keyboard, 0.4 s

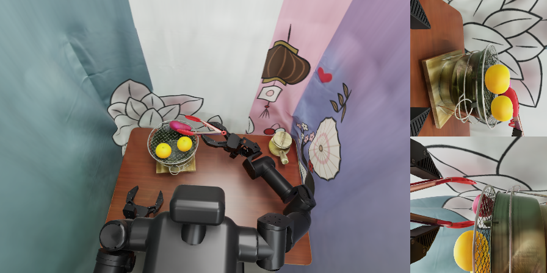R 18 1014 640, -89 -22 39, -39 -2 -92, 72. L -241 1133 390, 19 27 94, 98 1 -20, 108. Camera 1261, 2 86 51, 100 -2 0

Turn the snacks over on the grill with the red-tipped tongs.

R> a25 f20 w10 x3
